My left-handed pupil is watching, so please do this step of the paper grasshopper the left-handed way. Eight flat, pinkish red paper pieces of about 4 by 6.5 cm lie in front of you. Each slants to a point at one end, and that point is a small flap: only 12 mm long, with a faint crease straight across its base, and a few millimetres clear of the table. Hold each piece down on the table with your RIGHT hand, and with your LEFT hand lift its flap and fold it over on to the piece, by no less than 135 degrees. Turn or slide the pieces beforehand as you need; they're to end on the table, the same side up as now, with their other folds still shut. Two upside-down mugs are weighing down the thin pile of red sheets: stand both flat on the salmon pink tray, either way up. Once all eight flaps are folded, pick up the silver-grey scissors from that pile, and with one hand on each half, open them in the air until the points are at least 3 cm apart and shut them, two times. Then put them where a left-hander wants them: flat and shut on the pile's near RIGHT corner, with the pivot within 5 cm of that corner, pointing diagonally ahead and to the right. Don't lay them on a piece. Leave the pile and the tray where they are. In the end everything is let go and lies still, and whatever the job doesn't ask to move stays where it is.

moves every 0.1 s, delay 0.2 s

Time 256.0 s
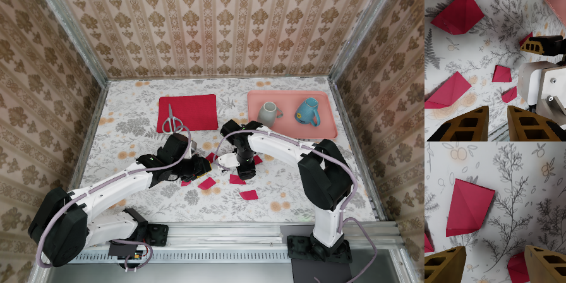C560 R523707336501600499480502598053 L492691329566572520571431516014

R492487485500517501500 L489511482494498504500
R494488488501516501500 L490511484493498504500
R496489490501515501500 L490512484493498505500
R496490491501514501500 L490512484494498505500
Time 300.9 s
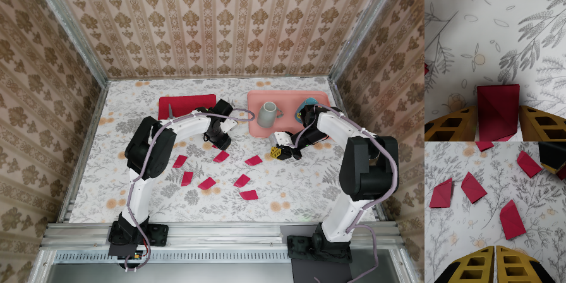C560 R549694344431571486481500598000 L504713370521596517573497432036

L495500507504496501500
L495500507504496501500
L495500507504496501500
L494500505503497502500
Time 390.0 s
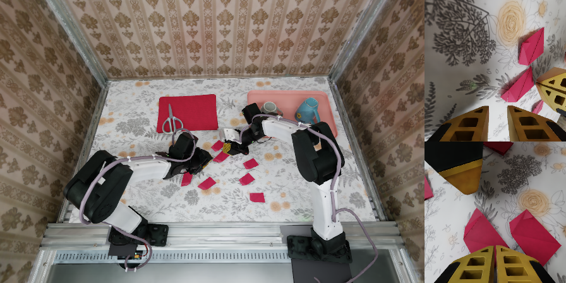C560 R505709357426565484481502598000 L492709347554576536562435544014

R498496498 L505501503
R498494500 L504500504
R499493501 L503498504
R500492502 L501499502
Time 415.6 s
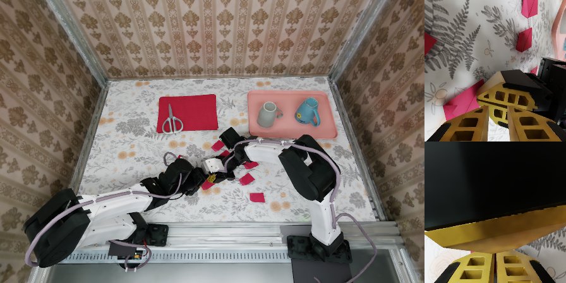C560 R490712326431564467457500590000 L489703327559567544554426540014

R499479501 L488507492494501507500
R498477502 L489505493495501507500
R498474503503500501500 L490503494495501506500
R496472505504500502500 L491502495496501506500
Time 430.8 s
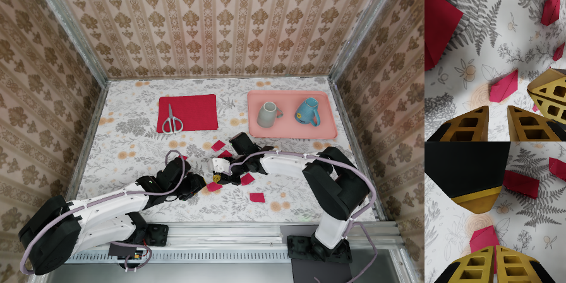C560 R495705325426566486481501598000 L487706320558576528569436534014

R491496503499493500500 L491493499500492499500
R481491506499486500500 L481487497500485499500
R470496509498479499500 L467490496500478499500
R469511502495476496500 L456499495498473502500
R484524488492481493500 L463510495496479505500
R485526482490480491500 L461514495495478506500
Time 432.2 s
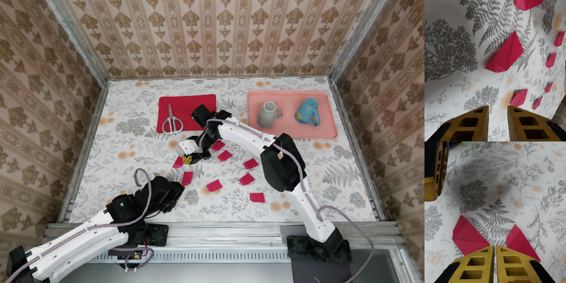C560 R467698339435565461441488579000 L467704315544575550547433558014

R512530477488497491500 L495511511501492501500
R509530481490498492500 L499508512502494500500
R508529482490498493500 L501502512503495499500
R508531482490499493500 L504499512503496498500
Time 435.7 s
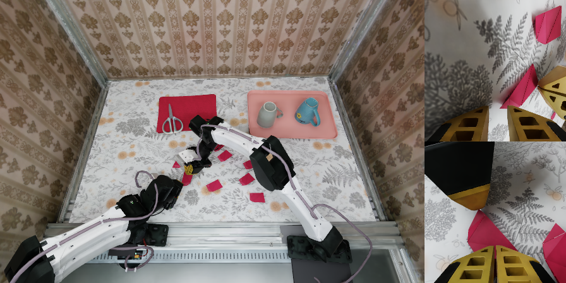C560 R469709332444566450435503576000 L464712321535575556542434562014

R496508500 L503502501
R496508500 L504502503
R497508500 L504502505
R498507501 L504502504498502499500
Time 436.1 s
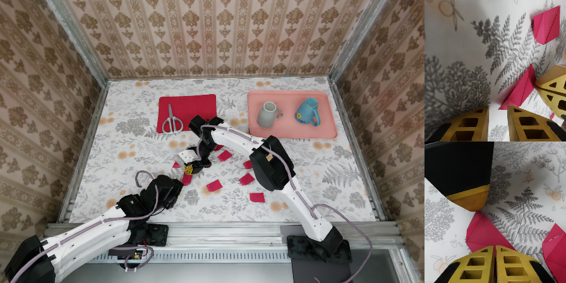C560 R469710333443566450435502576000 L464712322535574557541433562014

R500509501 L504502503498502499500
R502510500 L505501501497502500500
R502508500 L505498499497502500500
R503509499 L504495498497502500500
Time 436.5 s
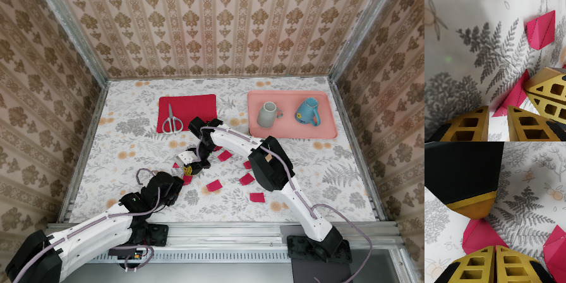C560 R468711333443565451435500576000 L465712324536574557540432562014

R504509499 L504494498498502499500
R504509499 L505491498498502499500
R505508500501500497500 L507489498498502499500
R505506500501500497500 L508490499
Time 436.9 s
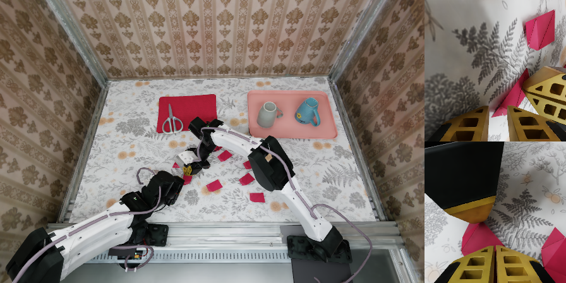C560 R468711333441563450435499576000 L465712325535574557541433562014

R505505500501500496500 L509491501
R505505501502500496500 L510491502
R505505501502500496500 L509491502499501498500
R505505500501500496500 L509491501499501497500
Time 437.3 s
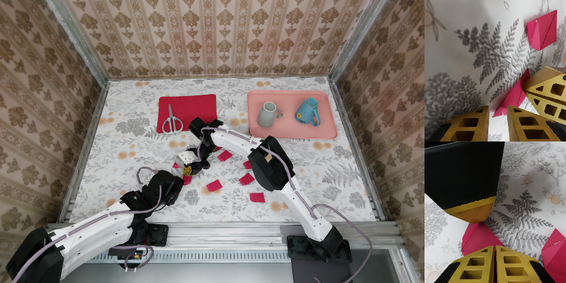C560 R467711332441563450435499576000 L465712325534575556542434563014

R505505500501500496500 L509491501500501497500
R505505501501500496500 L509491501500502497500
R505505500502500496500 L509491501500501497500
R504505500501500496500 L508491501500501497500
R504504500501500497500 L507491502500501497500
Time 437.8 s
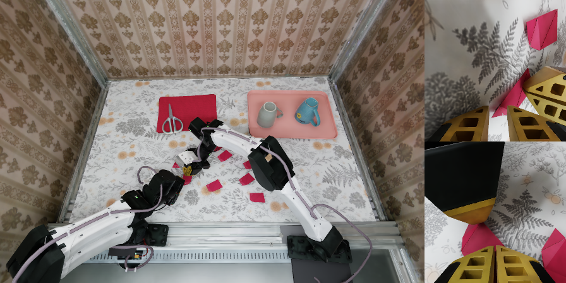C560 R467711332441563450435499576000 L465712325534576555543435563014

R504504500501500497500 L505493502500500497500
R504504500501500497500 L503496501
R504504500501500497500 L501498500
R504503500501500497500
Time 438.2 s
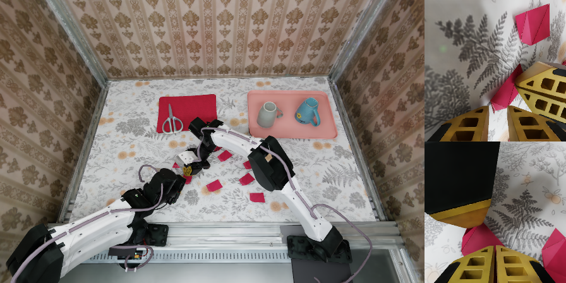C560 R467711332441563450435499576000 L467710325535575555542434562014

R504503500501500497500
R504503500501500497500 L498502499
R504503500 L498502499
R504503500 L498502499
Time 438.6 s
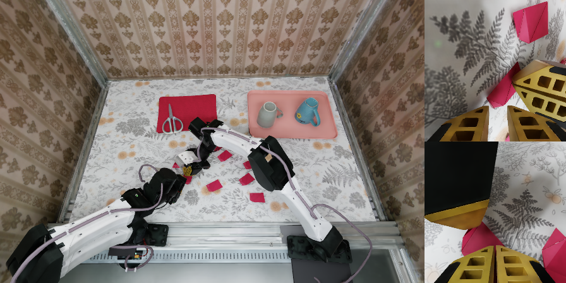C560 R467711332441563450435499576000 L467710325536575555541434563014

R504503500 L498502499
R504503500 L498502499
R504503500 L498502499
R504503500 L499502499
R504503500 L499502499
R504503500
R504505500 L501500502
R504506500 L502499505
R504507500 L504498506
R504506500 L505496509
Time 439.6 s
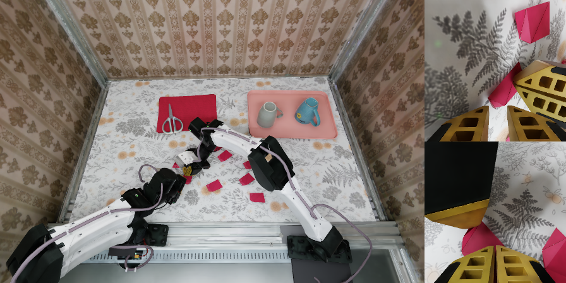C560 R467711332441563450435499576000 L467710325536576555542435563014

R504504500 L506494512502500498500
R504504500 L507492512504500497500
R504504500 L508491511505501497500
R504504500 L508490509505502497500
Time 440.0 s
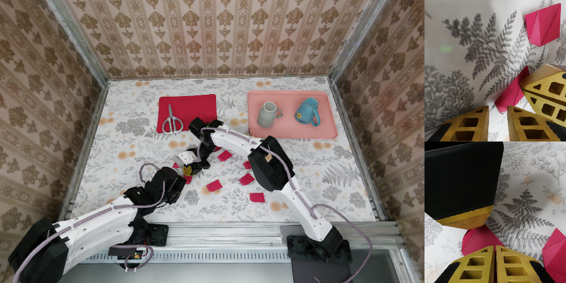C560 R467711332441563450435499576000 L466712325534578552542438566014

R504504500 L507491509505502497500
R504504500 L507491508505502497500
R504504500 L506491508505501497500
R504504500 L506491508504501498500
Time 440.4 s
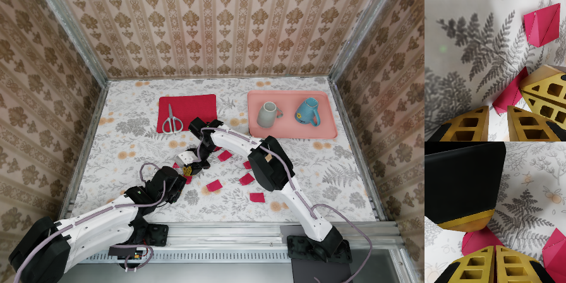C560 R467711332441563450435499576000 L467712325534578552542438566014

R504504500 L505492507504501497500
R504504500 L505492507504500497500
R504504500 L505492507504500497500
R504504499 L505494505503500498500
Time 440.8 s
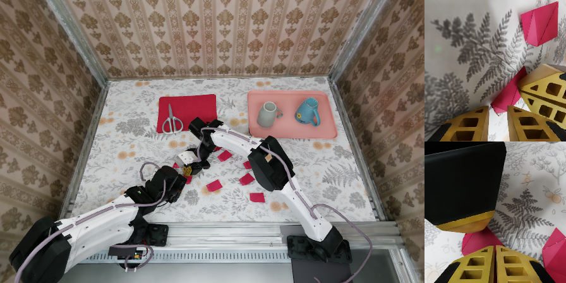C560 R468711332441564450435499576000 L467712326535578552543437565014

R503504499 L505494505503500498500
R503504499 L504494505503500498500
R503504499 L504494504502500498500
R503504499 L504494504502500498500
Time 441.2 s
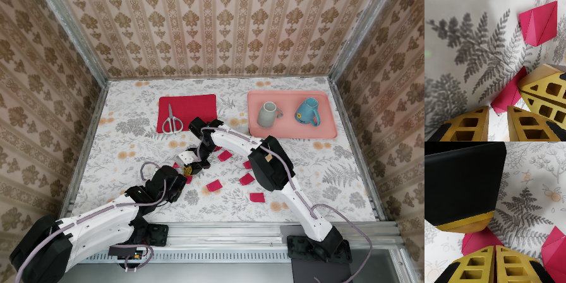C560 R468711333441564451435499576000 L467712326535578552543437565014

R502504498 L503494504
R502504498 L503494504
R502504498 L503495503
R502504498 L503495503
R502504498 L503495503
R502504498 L503495503
R502504498 L503495503
R502505498 L502496503
R502505497 L502496502
R502505497 L502497502
R501505497 L501498502
R501505496
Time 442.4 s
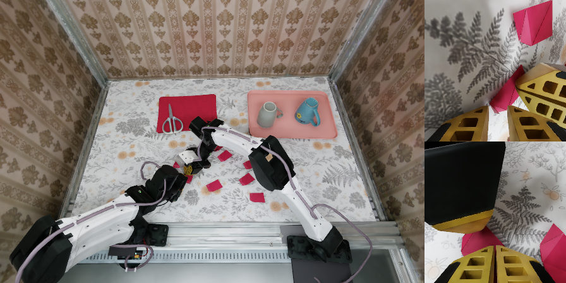C560 R468711333441564451436499576000 L468711327536577553543436564015

R501505496 L495507496
R501505496 L485524484492500508500
R501505496 L481531481489500510500
R500500500500500500500 L500500500500500500500
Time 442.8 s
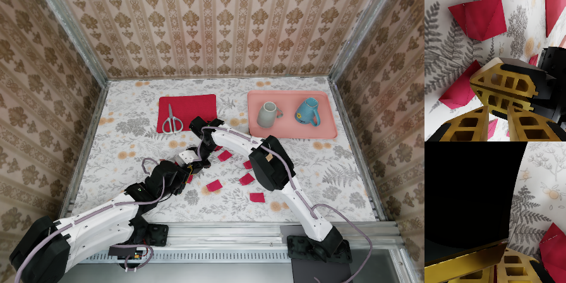C560 R468711333441565451436499577000 L473703332543567561536426556015

L500500500
hold
L500502498
L498504497
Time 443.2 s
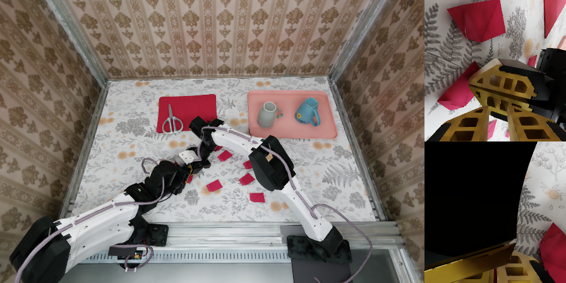C560 R468711333441565451436499577000 L473702333543566562535425556015

L498504497
R500496500 L495506492496500504500
R500491500 L491508488494500505500
R500487500 L488510484493500507500
R500485500 L486512484492500508500
R499483500 L486514484491500509500
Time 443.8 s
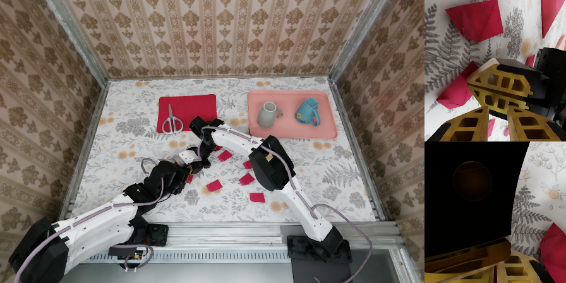C560 R468711333442565451436500577000 L472702332543566562535425556015

R498483501 L489513486492500508500
R497480501 L490511487493500507500
R496478500500499503500 L491508488493500507500
R495476499 L491507488493500507500
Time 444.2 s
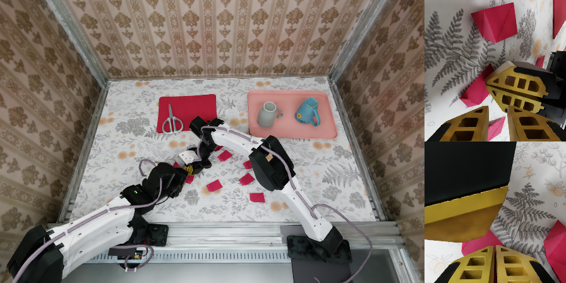C560 R469711333443566451436502577000 L470704329540570559538429559015

R494474499500499503500 L491507487493500507500
R492473499500499505500 L492506489494500506500
R491473500500499507500 L493505491495499505500
R489474501499499509500 L494504493496499504500
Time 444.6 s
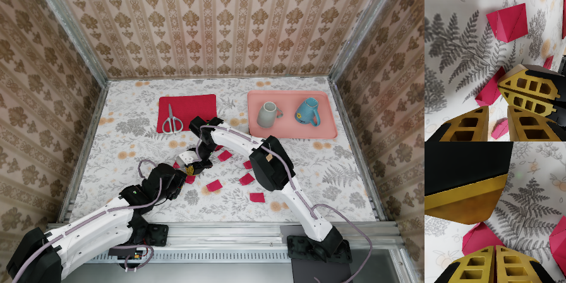C560 R471711333447570451436505577000 L468705327539573556541432561015

R488473501499499510500 L496503495497499504500
R488473502500499510500 L496502495497499503500
R487474502500499511500 L496502495497499503500
R488476501500499510500 L496502497497498503500
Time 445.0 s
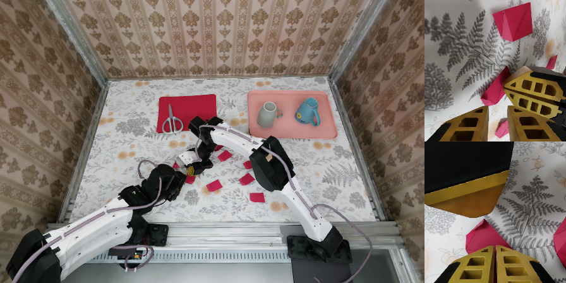C560 R472711332449571451436506576000 L468705326538575555542433562015

R490479500499499509500 L497502498498498502500
R491481500499499508500 L497501499
R493484500499499507500 L498502499
R496489499499500504500
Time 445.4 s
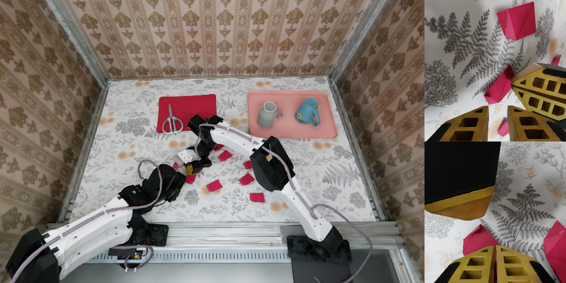C560 R470708333446569451435504576000 L467706325536576554543435563015

R499494499
R500496500
R500496501
R501497501
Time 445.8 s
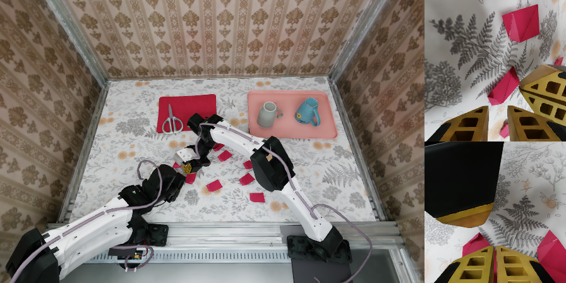C560 R468706332444566450435502576000 L467706325535577553543436564015

R501497501
R501498501
hold
R501503500
R501505500
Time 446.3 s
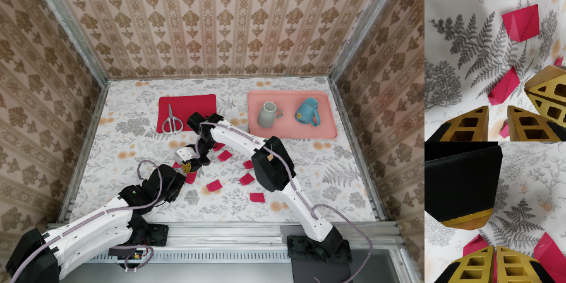C560 R468704332443565450435501576000 L467706325535577553543436564015

R501504501
R500503501
R500502501
R500502501
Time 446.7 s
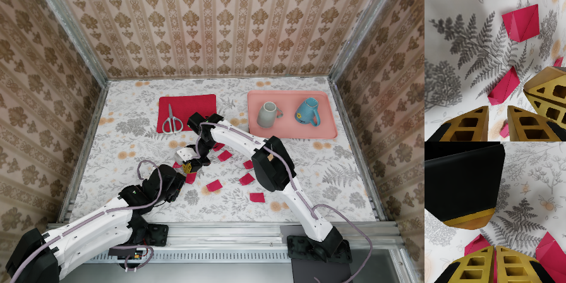C560 R468704332443565450435501576000 L467706325535577553543436564015

R504499502 L501492491
R507495503 L501486482501499499500
R507495503 L499488483
R512496502 L493502484499496501500
R516498503 L488516485498494504500
R517498504 L489521484498495504500
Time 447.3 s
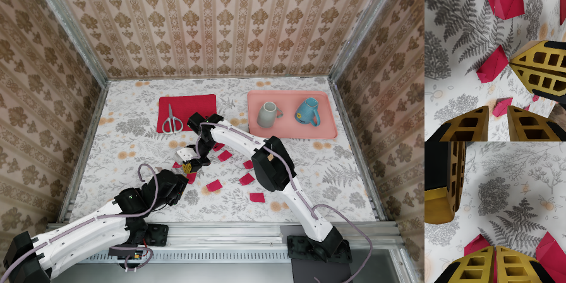C560 R469704332443565450435501576000 L471700321541573555541431560015

R513501505 L488525492498495504500
R508503503 L486526501498494505500
R504504500 L488524505498495505500
R502504501 L492521507499496503500
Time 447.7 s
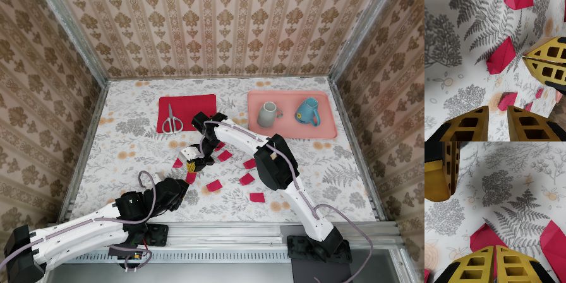C560 R472705333443566450436503576000 L471702317540573555541432561015

R502503502502499501500 L494517505500498502500
R501504502502499502500 L496515505
R501506502 L497514505
R501506502502499501500 L497516506
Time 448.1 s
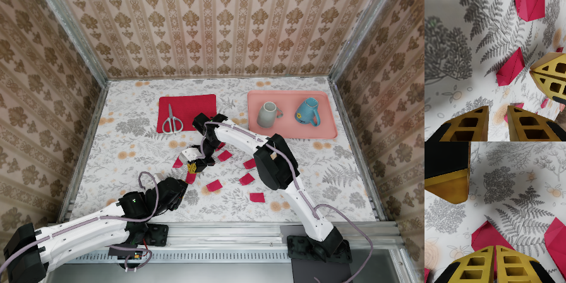C560 R473707333444566450435503576000 L470706319537574556539433563015

R501503503502499502500 L497516502
R501502502 L498514499499502501500
R501501502 L499511497499503501500
R501500502 L498511497498503501500
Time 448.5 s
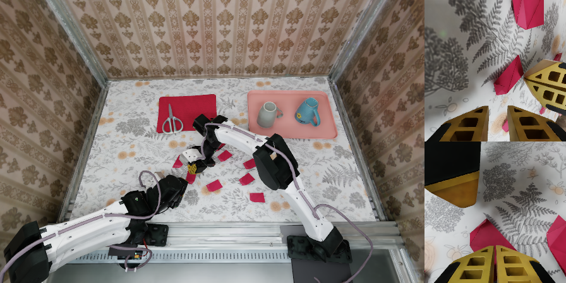C560 R473708333443566450435503576000 L469707321535574557538433563015

R501499502 L497512496498503502500
R501499502 L496513496498502502500
R501499502 L497511496498502502500
R501499502 L498507498
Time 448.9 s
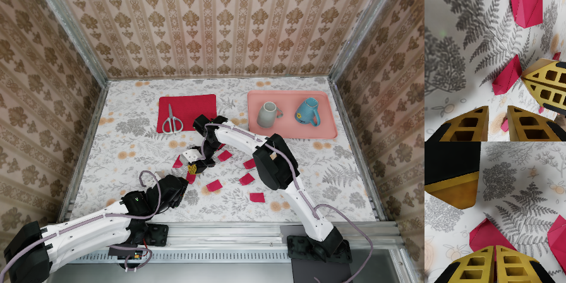C560 R473709333443566450435502576000 L470708321536574557539432563015

R501499501
hold
hold
hold
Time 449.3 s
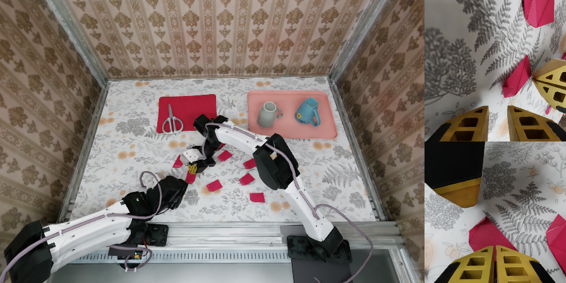C560 R473709333443566450435501576000 L469710321536575556540434563015

hold
R498504500 L498501501
R495508501 L498501502
R496511501 L500501503
R496514500 L502501503
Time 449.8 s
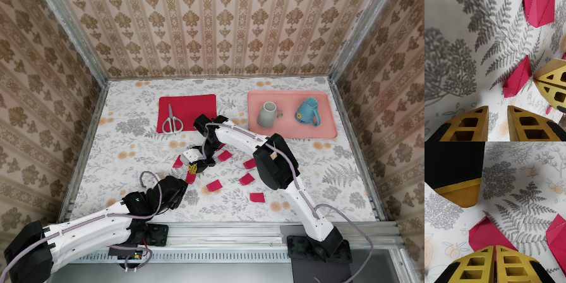C560 R473709333443566450435501576000 L469710321536575556540434563015

R497516500 L504500503
R499517499 L505498504
R500518498498500498500 L505497505
R500518496498500497500 L505496506
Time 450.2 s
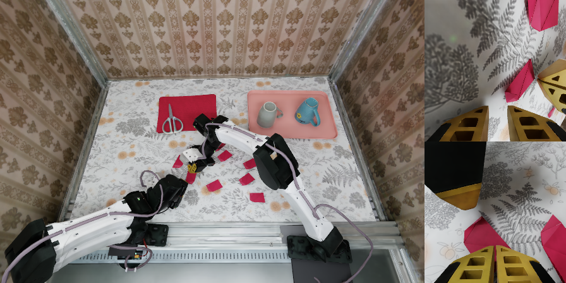C560 R472709334442565452435498576000 L469711321535576555541435564015

R500518496498500497500 L505495507
R501518497497500497500 L505494507
R502518497497500497500 L506492508
R502519497497500497500 L506489508
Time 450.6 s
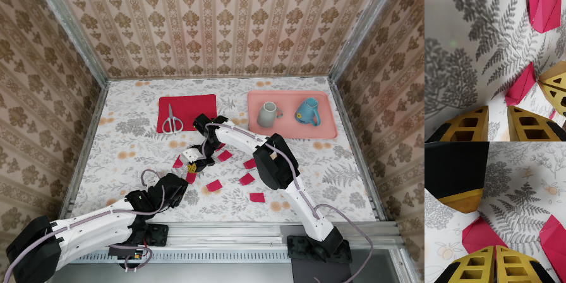C560 R472709334442565452435497576000 L469712322534576555541436564015

R501518496497500497500 L508489507
R501517497497500497500 L509487508502501498500
R501516497497500497500 L510488509502501498500
R501514498497500497500 L510490509502500497500
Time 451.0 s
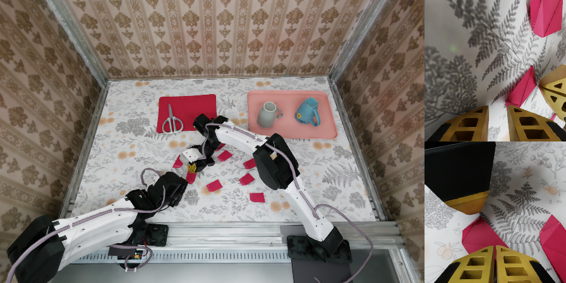C560 R472709334442565452435497576000 L468712323534577554542436565015

R501515498497500497500 L509490508503500497500
R501514498497500497500 L508490507503500497500
R501514498497500497500 L507490506502500497500
R501514498497500497500 L506490505502500498500
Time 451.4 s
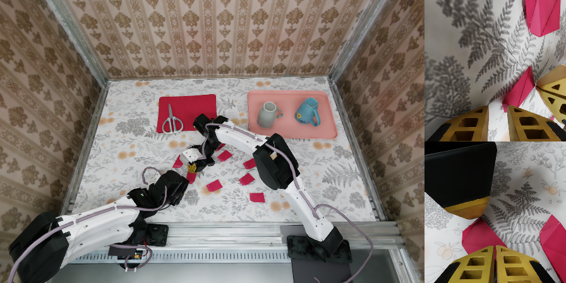C560 R472709334442565452435497576000 L469712324534577554542436565014

R501514498497500497500 L506491505
R501514498497500497500 L506491505
R501513498498500497500 L506491505
R502509498 L505491504
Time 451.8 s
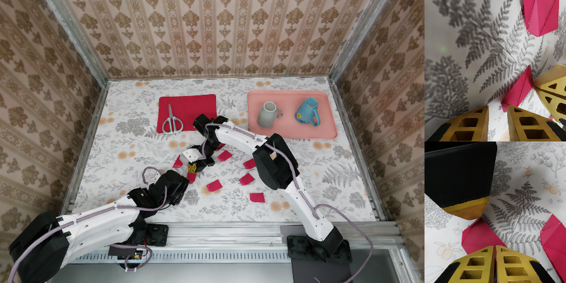C560 R472710334442565452435498576000 L469712324534577554541436564014

R502505499 L503495502
R502504499 L501498501
R502504499
R502504499
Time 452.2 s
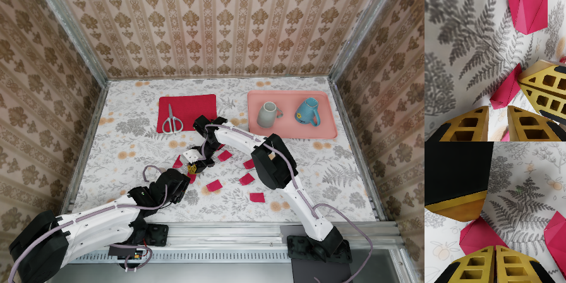C560 R472711334442565451435499576000 L471710326535575555540434564014

R502504499
R502504499
R502504499
R502504499
R502504499
R502504499
R502505499 L501500502
R502507499 L503500504
R503508499 L505499506
R502506499 L505499507
R502505499 L505498509
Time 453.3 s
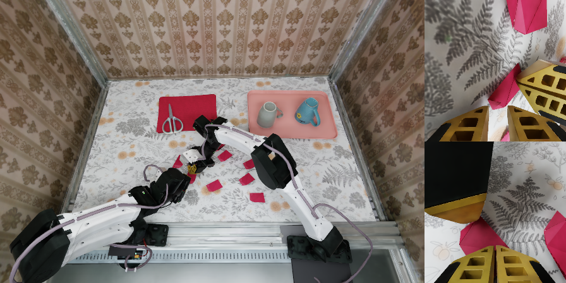C560 R472711334442565451435499576000 L471710326535576555541435564014

R502505499 L504497507
R502505499 L504496506502500497500
R501505498 L503496505502500497500
R501505498 L503496505502499497500
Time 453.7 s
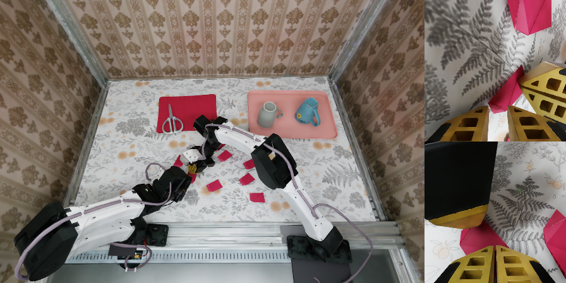C560 R472711335442565451435499576000 L471711327533578554543437565014

R501505498 L503496505502499497500
R501505498 L503496505502499497500
R501505498 L503496505502499497500
R501504498 L503496505502499497500
R501504498 L502496504502499497500
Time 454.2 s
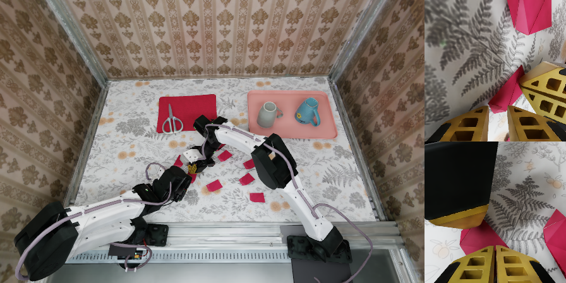C560 R472711335442565451435499576000 L472711327534578553543437565014

R501504497 L502496504502500498500
R500504497 L502497503
R500504497
R500504497 L497504496
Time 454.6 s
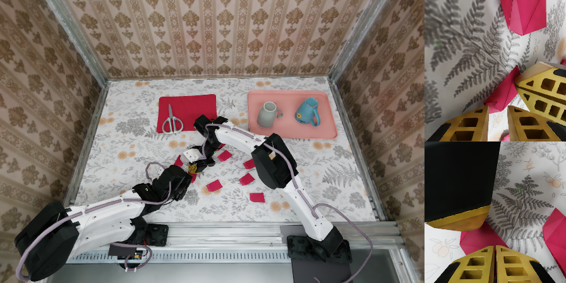C560 R472711335442565451435499576000 L473710329536575555540434564014

R500504497 L494507494497500504500
R500504497 L494508493497500504500
R500504497 L494507494497500504500
R500505497 L494508495497500504500
R501506497 L495507498497500503500
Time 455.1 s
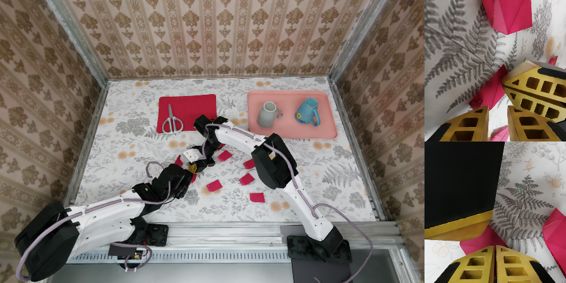C560 R472711335442565451435499576000 L474709330537573557539432562014

R501505497 L497508500
R500504497 L499509501
R500503497 L500509502
R500503497 L500509502
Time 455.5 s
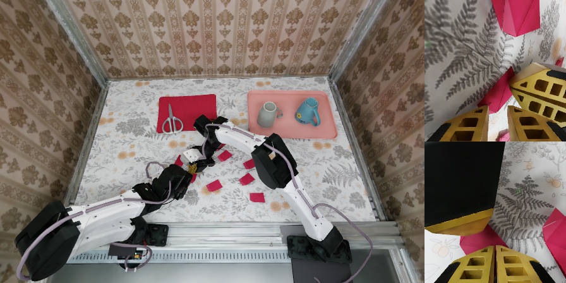C560 R472711335442565451435499576000 L473710329535575556541434563014

R500502497 L500507503
R500501497 L500505504
R500501497 L500505503
R499500497 L500505502
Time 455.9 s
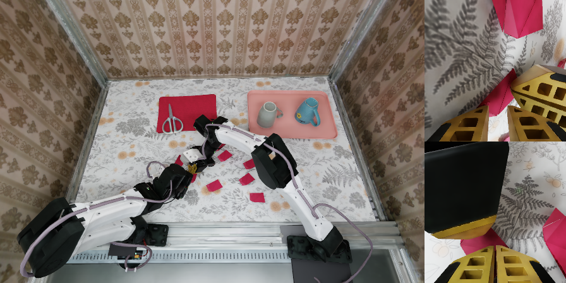C560 R472711335442565451435499576000 L473711330535576555541434563014

R499499497 L499505501
R499499497 L499506501
R499494497 L498506501
R499489497 L498505501
